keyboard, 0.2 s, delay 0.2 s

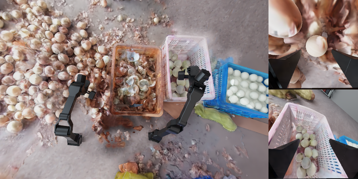R 517 815 316, 32 57 76, 91 -40 -8, 85. L -243 1085 194, 2 99 10, 92 2 -39, 86. Camera 1181, 13 97 20, 99 -14 0

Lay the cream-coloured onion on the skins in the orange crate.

L> d1 f4
